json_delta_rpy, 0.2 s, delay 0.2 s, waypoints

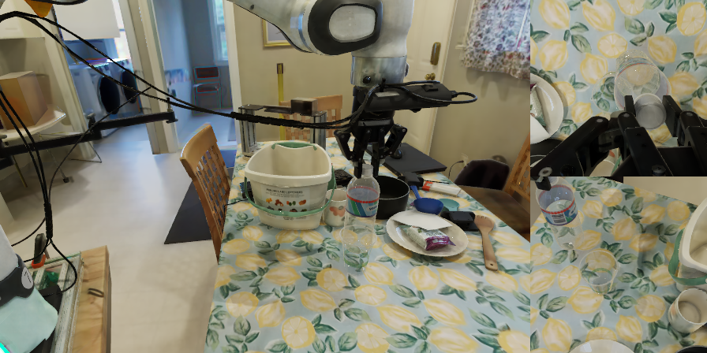R 682 -88 333, 0 2 -100, -97 26 1, 28. Camera 286 -528 600, 34 84 -43, 91 -40 -6

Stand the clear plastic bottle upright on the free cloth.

{"arm": {"position": {"x": -46.6, "y": -32.2, "z": -59.1}, "rotation": {"roll": -1.1, "pitch": -0.2, "yaw": -14.4}, "grip": 0.00}}
